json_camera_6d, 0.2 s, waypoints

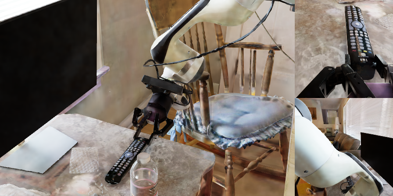R -14 129 1150, -42 80 -43, -90 -29 33, 46. Camera 702, 0 -87 -49
{"arm": {"position": [-0.014, 0.129, 1.150], "rotation": [-0.137, -0.524, -0.841, -0.897, -0.294, 0.330], "gripper": 0.046}}

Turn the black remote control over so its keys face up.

{"arm": {"position": [-0.016, 0.132, 1.159], "rotation": [-0.137, -0.524, -0.841, -0.894, -0.300, 0.333], "gripper": 0.007}}
